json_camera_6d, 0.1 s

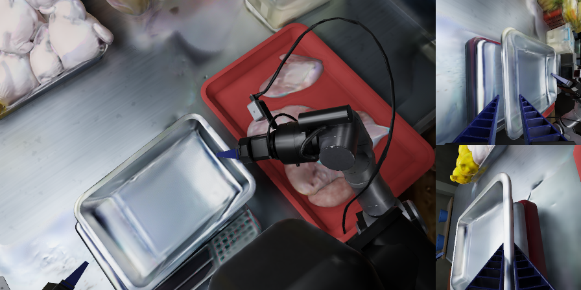R 8 20 907, -84 6 54, 53 -12 84, 13. L -276 250 774, 27 -51 81, 51 -64 -58, 32. Camera 1026, 0 -33 -94
{"right": {"position": [0.008, 0.020, 0.907], "rotation": [-0.118, -0.990, -0.072, 0.530, -0.124, 0.839], "gripper": 0.013}, "left": {"position": [-0.276, 0.250, 0.774], "rotation": [-0.816, -0.572, -0.087, 0.510, -0.639, -0.576], "gripper": 0.032}}

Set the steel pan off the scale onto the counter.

{"right": {"position": [0.004, 0.016, 0.896], "rotation": [-0.116, -0.990, -0.086, 0.514, -0.134, 0.848], "gripper": 0.000}, "left": {"position": [-0.276, 0.250, 0.774], "rotation": [-0.816, -0.571, -0.087, 0.509, -0.640, -0.576], "gripper": 0.032}}
